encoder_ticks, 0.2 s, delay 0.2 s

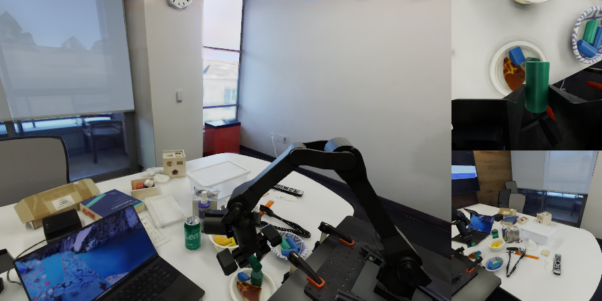R joints 32 127 76 -49 15 52, 308 140 128, -2 -32 -95, -33 -90 30, 25. Camera 19 559 664, 67 -66 -34, -69 -72 4
2410,3495,2912,1485,2217,2645,25

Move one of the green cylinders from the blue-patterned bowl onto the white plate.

2472,3490,2928,1442,2222,2661,12
